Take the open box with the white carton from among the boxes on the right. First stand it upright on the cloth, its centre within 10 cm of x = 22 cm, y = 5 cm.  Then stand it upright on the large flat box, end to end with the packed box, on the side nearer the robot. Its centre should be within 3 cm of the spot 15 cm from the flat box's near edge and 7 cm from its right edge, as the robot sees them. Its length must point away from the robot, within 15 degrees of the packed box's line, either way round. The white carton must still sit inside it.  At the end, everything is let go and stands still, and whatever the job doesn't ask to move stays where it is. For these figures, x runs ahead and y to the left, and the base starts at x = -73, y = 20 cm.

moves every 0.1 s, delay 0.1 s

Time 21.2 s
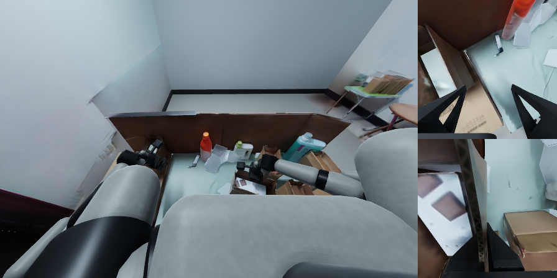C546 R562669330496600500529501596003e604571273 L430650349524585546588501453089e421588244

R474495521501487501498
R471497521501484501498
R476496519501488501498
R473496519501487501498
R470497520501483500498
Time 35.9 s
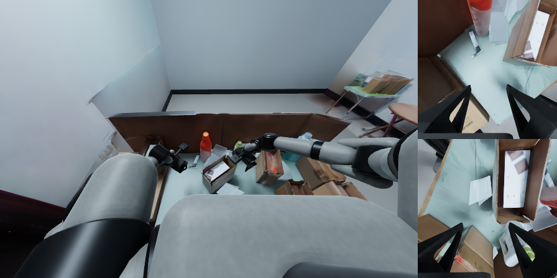C546 R547653342482597485442502582089e601556286 L461653344521593529580500440066e425589255

R535497490498500503500 L536502497496504503500
R528499494 L519500501498502503500
R525499493499500502500 L518499502499502503493
R528498491499499504500 L523500500498503505493
R538498489498500503500 L536502496496505503500e514500524
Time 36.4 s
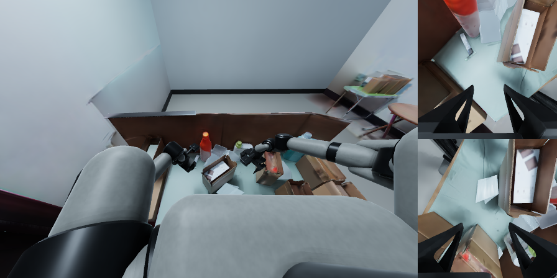C546 R559651338476596483440500580089e606552281 L476654341519596522576500434054e430590263

R530501493 L522500500498502502500e509498518
R527501492498501502500 L518498503498502503493
R527499490498500504500 L525501500497503505493
R537498490498500503500 L536502497496505504500
R530500493 L523500500498503502500
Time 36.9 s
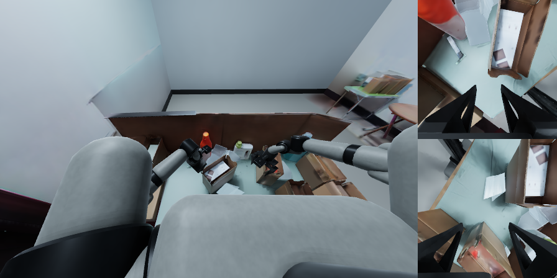C546 R575651334473594479441501581089e610550277 L491656338515598514571499429047e438591272

R523500493499500501500 L521499502499503503493
R522499491499500503500 L526501500498503505493
R527498491499500503500 L538502496497505504500
R522500494 L538501498497505504493
R509501497 L531500500497504505493
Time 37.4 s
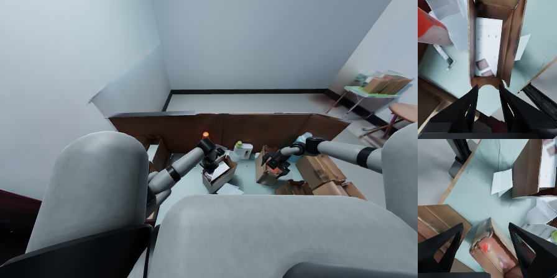C546 R588651330471593478443502582089e611549275 L505657337510599508566500425038e449592279

L528498500498503504500
R497499500 L522498500499503503500
R498499500 L512500499
R498499500 L509501499499502502492
L510501499499502502492
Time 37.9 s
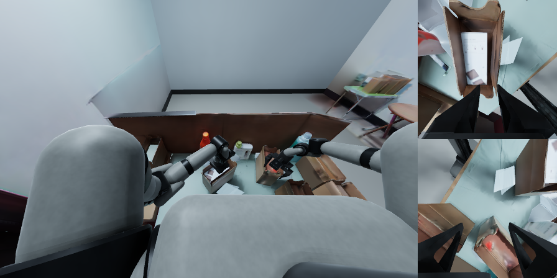C546 R588651330471593478442502582089e612549274 L515657336506600505563500422030e458590286

L511501498499502502500
L510499500
L507500500499501502500
L507501498
L507500499499501502500
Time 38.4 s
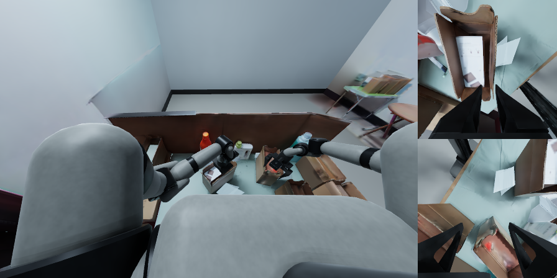C546 R587651330471593478442501582089e612549274 L519658336504600503561500421026e462589289

L507500498
L504500499
hold
hold
hold
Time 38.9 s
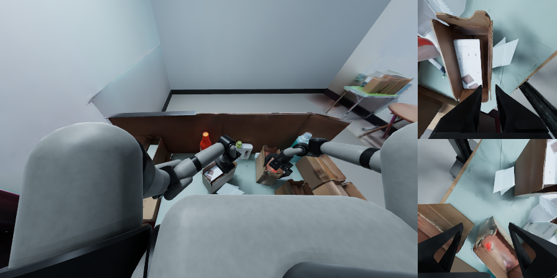C546 R587651330471593478442501582089e612549274 L521658335503600503561500420026e465588290

hold
L502512499499501501500
L506523498
L508530500499501500500
L508530503
L507530505500500500500
L507528506500500500500
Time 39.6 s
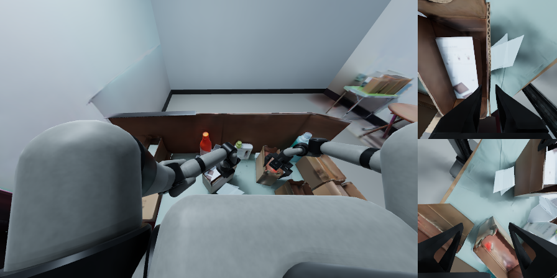C546 R587651330471593478442501582089e612549274 L522672335500600501560501420026e470586292

L508525503
L508522504500501500500
L507516503
L507510501
L505507501
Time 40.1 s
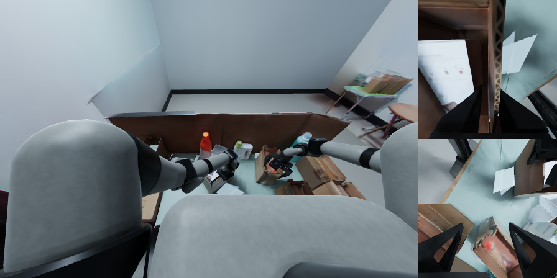C546 R587651330471593478442501582089e612549274 L523682336498600500559502419026e478585294

L503506501
L502504501500500499474
L502501501500500499474
L503500500500500498489
hold
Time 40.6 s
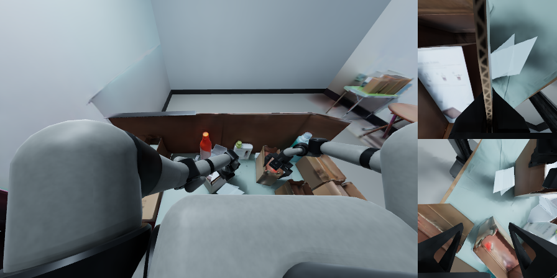C546 R587651330471593478442501582089e612549274 L524684337498600501559502419003e480584294

hold
hold
L502499500
L501497500
L501495499
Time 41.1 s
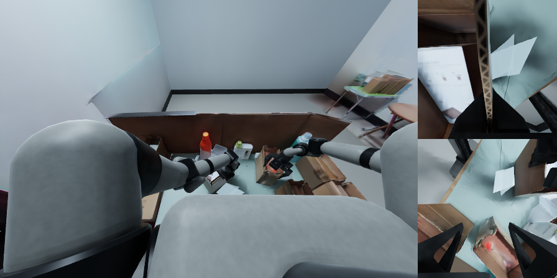C546 R587651330471593478442501582089e612549274 L524684337499600501559501419003e480585294

L502494499
L503495498
L503497498
L502499499
L501501499
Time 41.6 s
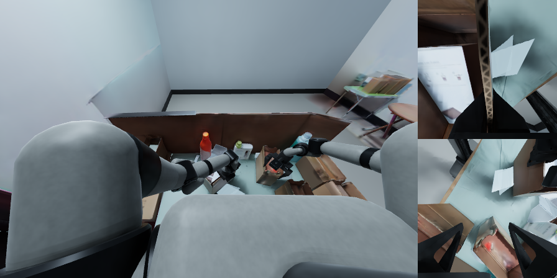C546 R587651330471593478442501582089e612549274 L525683335501600500559499419003e478585293

L501502500
L502503501
L501501502501500501524
L501500502501500501524
L500500502501500501517
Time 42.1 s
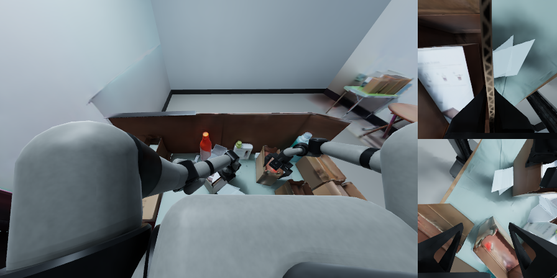C546 R587651330471593478442501582089e612549274 L526684335500600500559500419023e480585293

hold
hold
hold
hold
L499489500
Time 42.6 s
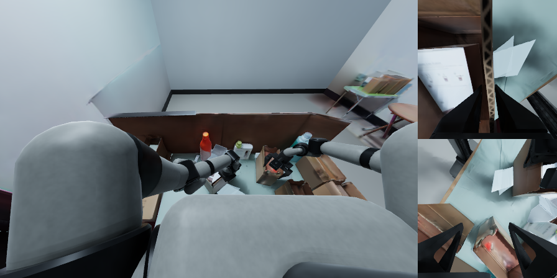C546 R587651330471593478442501582089e612549274 L526684335499600500559501419024e479585293

L500478500
L500470499e483498502
L497469499e483497502
L495469501
L497471500
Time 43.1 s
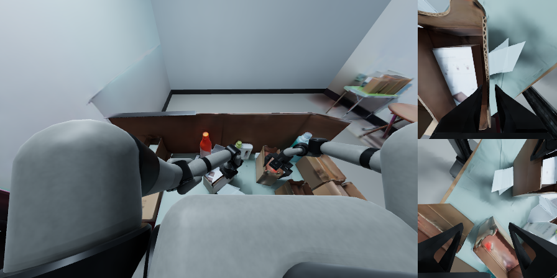C546 R587651330471593478442501582089e612549274 L527672335500600501559501419024e474585293

L497484500
L498496499
L498500498
L498500498
L498500498
L498500498
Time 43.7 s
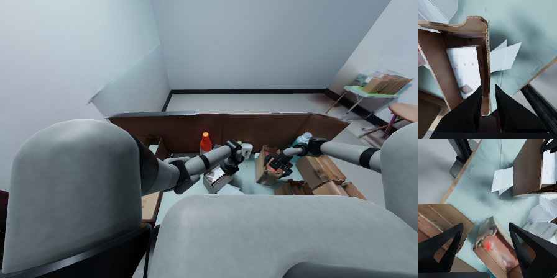C546 R587651330471593478442501582089e612549274 L527665336500600501559501419024e472585293

hold
hold
hold
hold
L500515500
L501530500
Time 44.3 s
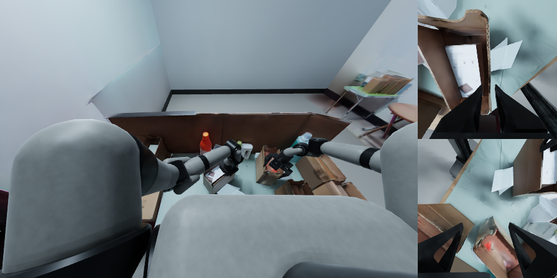C546 R587651330471593478442501582089e612549274 L526666335499600501559501419024e472585293

L501524500
L503521500
L507526501
L504524500
L504515500
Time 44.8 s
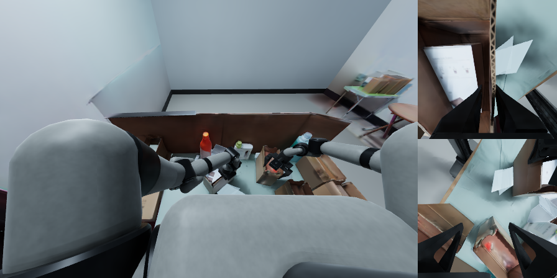C546 R587651330471593478442501582089e612549274 L525680335498600501559502420024e477585294

L505510500
L504507501
L503504500500500498475
L503502500500500498475
L503501500500500499489
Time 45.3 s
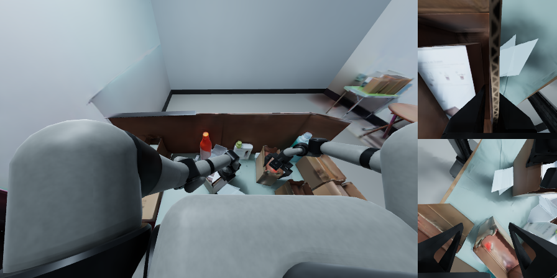C546 R587651330471593478442501582089e612549274 L526684335498600501559502419007e480584294

L502501500
hold
hold
L501490501
L501479501
L500471501
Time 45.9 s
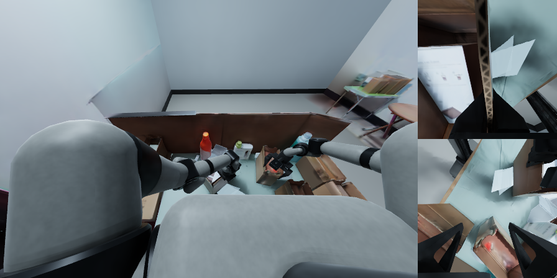C546 R587651330471593478442501582089e612549274 L526682334500600499560500420003e479585294

L499469504
L499480504
L499493504
L499498503
L499498503
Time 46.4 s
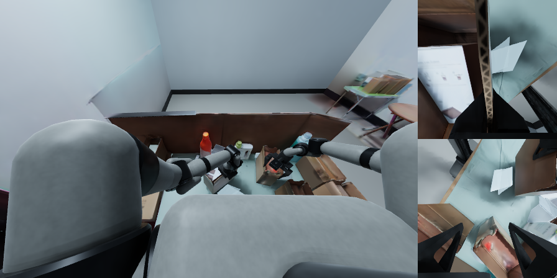C546 R587651330471593478442501582089e612549274 L526674334500600499559500419003e474585293

L499498503
L499498503
L499498503
L499498502
hold
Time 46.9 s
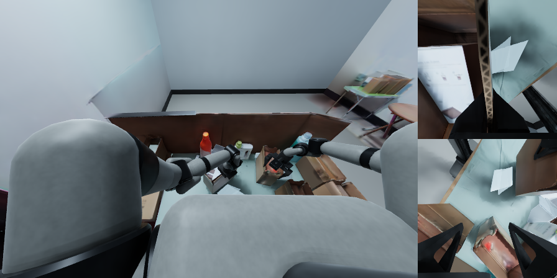C546 R587651330471593478442501582089e612549274 L526674334499600500559501419003e473585293

hold
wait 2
L491491495
L481482489500500499498
L471486484500500499498
L463497480500500500498
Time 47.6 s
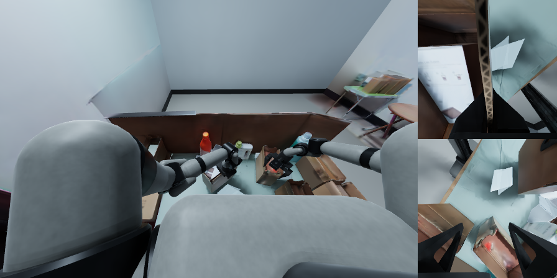C546 R587651330471593478442501582089e612549274 L523667333501600501559501419003e467587291

L463500478
L476501484
L477501486500499499498e478508480
L475497487501498498498e473508476
L467500479499498499498
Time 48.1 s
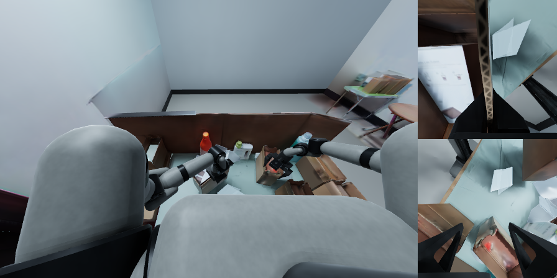C546 R587651330471593478442501582089e612549274 L508664326503600504560501420003e450590282

L475505482
L476503486499497500498
L475500487501494498498
L466500485501493499498e476505467
L476504486500496500498e485505475
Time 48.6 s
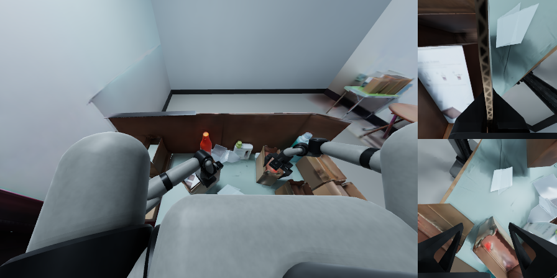C546 R587651330471593478442501582089e612549274 L492664320503600505566502425003e439590272

L479505483498496499498
L476503484499494498498
L465502487500491499498
L477504488499495500498
L480503488499495499498
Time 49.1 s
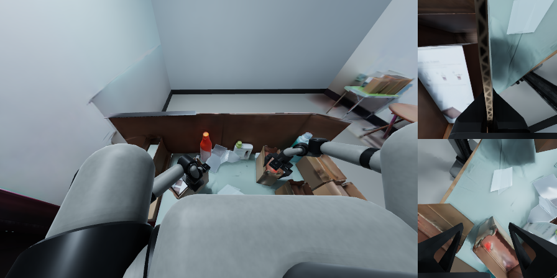C546 R587651330471593478442501582089e612549274 L477665314501600504573502432003e430590260

L476501491500492498498e490501475
L464502492500490500498e488499472
L478505489499495500498
L482505488498495499498
L476502493498491498498
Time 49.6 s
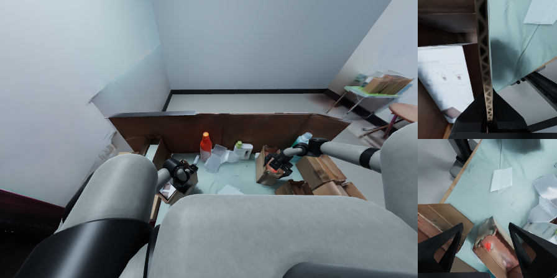C546 R587651330471593478442501582089e612549274 L466665311502600504581501441003e425589251

L465501497499489499498
L478502495499494499498
L483504494499494498498
L478504497499491497498
L466504500499489500498
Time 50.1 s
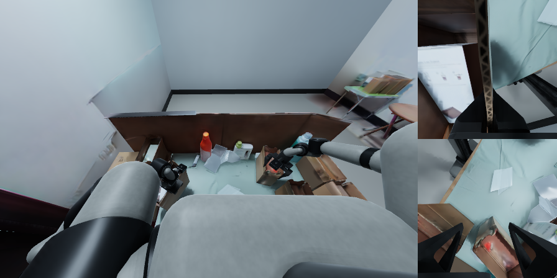C546 R587651330471593478442501582089e612549274 L451664312501600505589501455003e422588246

L478504500499493500498
L480506500499493499498
L475506502498490498498
L465506505499487499498
L478504504499492499498
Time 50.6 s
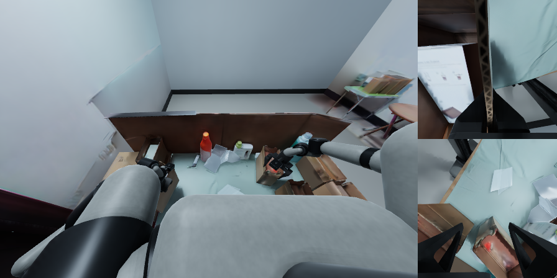C546 R587651330471593478442501582089e612549274 L434666313499600503596502472003e421587244

L482506504499492498498
L477507506499490498498
L467507508499488500498
L480503508500493500498
L486503509501494499498
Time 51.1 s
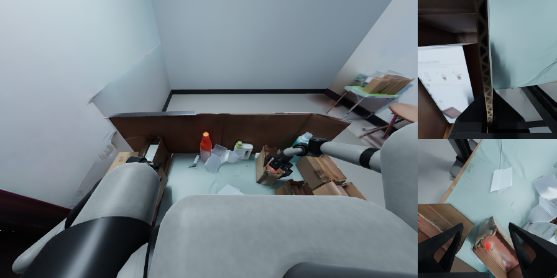C546 R587651330471593478442501582089e612549274 L423668315498600500599501486003e422587246

L487506507500493498498
L482506506500492499498
L488503505501495500498
L491503506501495500498
L493505505500495499498e498497508
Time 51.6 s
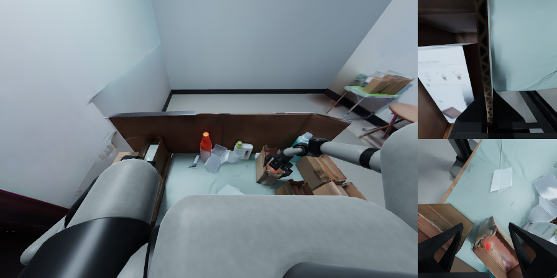C546 R587651330471593478442501582089e612549274 L417670317500600499600500496003e422587249

L491504504500496500498e497495508
L492501503
L494503502
L495506502501499500498
L494506502
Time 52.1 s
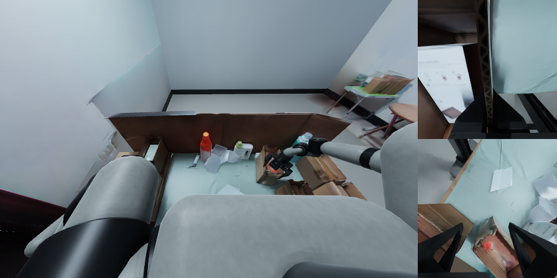C546 R587651330471593478442501582089e612549274 L415672319500600500600500501003e422587252

L497507500
L499506501
L499504501
L500502500
hold
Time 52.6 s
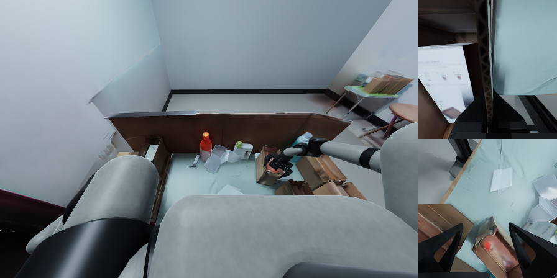C546 R587651330471593478442501582089e612549274 L414673319500600500600500501003e422587253

L500502500
L500503499
L501502500
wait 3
L500501500500500500524
L500501500500500500524
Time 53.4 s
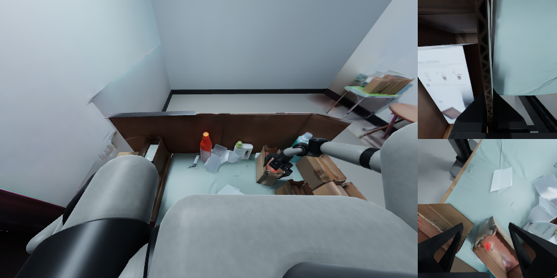C546 R587651330471593478442501582089e612549274 L414674320500600501600500501008e422587253

L500500499499500500518
hold
hold
hold
L501501498
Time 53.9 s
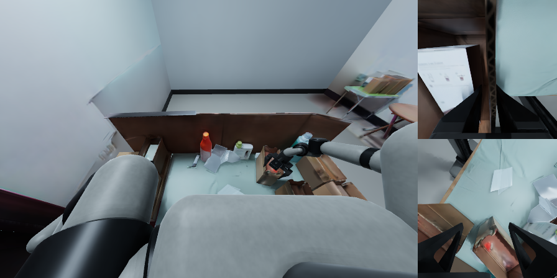C546 R587651330471593478442501582089e612549274 L414673320500600501600500501025e422586251

L500485499501500500500
L500469499503500500500
L498457501506500501500
L499457498507500501500
L501455492508500501500
L502453489510500501500
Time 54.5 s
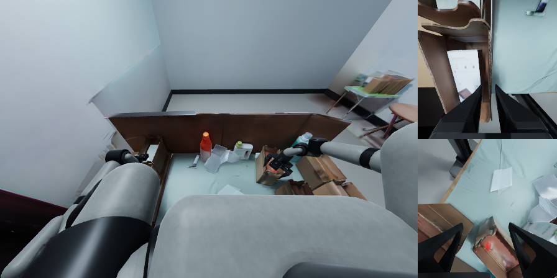C546 R587651330471593478442501582089e612549275 L413652321500599512600500502025e421587242

L502464487512500501540
L504477484513501500540
L506494488507501499540
L505502493501500499531
L503501500500500499520
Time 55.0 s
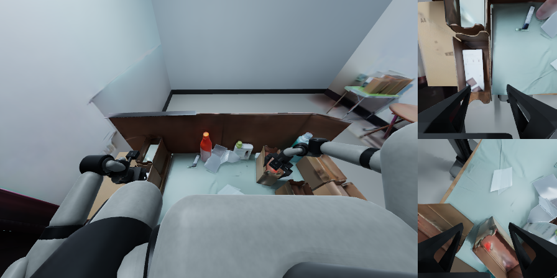C546 R587651330471593478442501582089e612549274 L413641316499596527600501502076e423587229

L501499501500500500508
L500498502
L500498502
hold
hold
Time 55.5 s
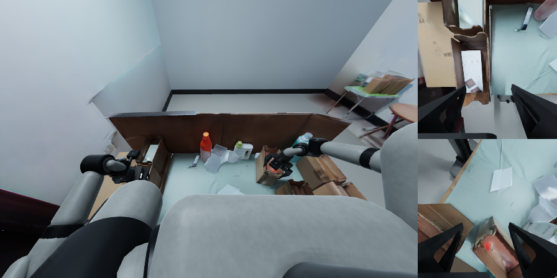C546 R587651330471593478442501582089e612549274 L414640317499596528600500501089e423588229

hold
hold
hold
hold
hold
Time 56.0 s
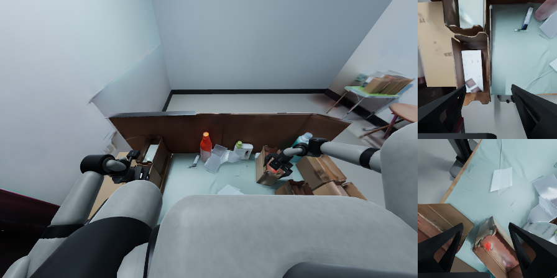C546 R587651330471593478442501582089e612549274 L414640317499596528600500502089e423588229

hold
hold
hold
hold
hold
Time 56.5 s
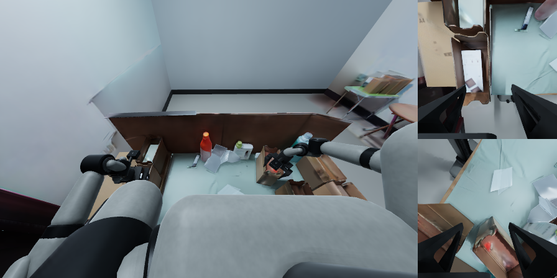C546 R587651330471593478442501582089e612549274 L414640317499596528600500502089e424588229

hold
hold
hold
hold
hold
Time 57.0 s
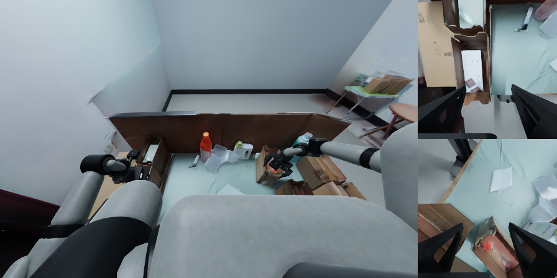C546 R587651330471593478442501582089e612549274 L414640317499596528600500502089e424588229

done
